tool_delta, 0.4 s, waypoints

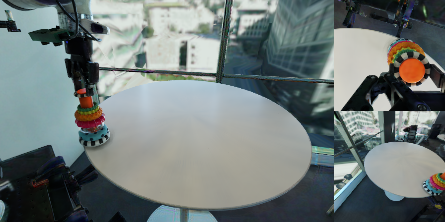R -264 226 536, -7 99 -15, -81 4 58, 61. Camera 415, 0 48 88, 100 0 0

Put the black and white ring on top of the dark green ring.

R498499519500497500460
